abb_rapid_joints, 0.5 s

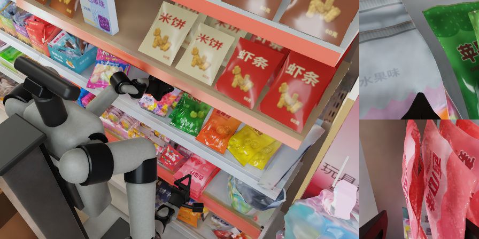R joints 30 37 -26 -89 111 -15 -47, 335 -170 82, 99 14 -5, -5 -1 -100, 55. L joints 10 9 -19 -135 10 65 4, 500 41 350, 77 -33 -55, -34 -94 8, 0. Camera -287 -585 1365, 51 38 -77, 60 -80 0
T_ROB_R: MoveAbsJ [29.8,37.2,-26.0,-89.2,111.4,-15.0,-46.7], vmax, fine, tool0;
T_ROB_R: g_MoveTo 55.3;
T_ROB_L: MoveAbsJ [9.8,9.2,-19.4,-135.2,10.0,65.0,4.0], vmax, fine, tool0;
T_ROB_L: g_MoveTo 0.0;

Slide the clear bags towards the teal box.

T_ROB_R: MoveAbsJ [29.7,37.5,-25.9,-89.5,111.6,-14.9,-46.6], vmax, fine, tool0;
T_ROB_R: g_MoveTo 55.9;
T_ROB_L: MoveAbsJ [8.0,9.9,-16.2,-136.8,11.0,70.3,3.2], vmax, fine, tool0;
